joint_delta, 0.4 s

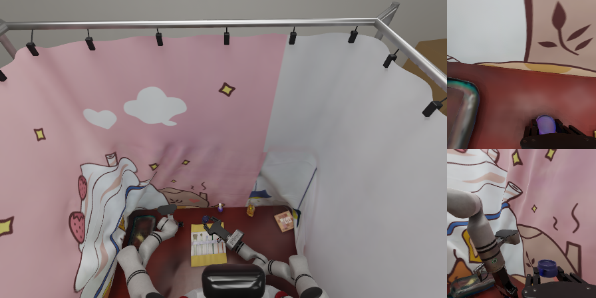R joints 36 120 -159 -45 -122 46 172, 415 106 179, 64 76 1, 76 -64 0, 33. L joints -40 -93 129 56 134 49 -221, 462 291 16, 37 5 -93, 13 -99 0, 34. Camera -56 33 1316, 64 -2 -77, -3 -100 0

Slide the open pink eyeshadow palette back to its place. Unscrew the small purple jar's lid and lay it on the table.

R500500500500500500500490 L500500500503498502500514
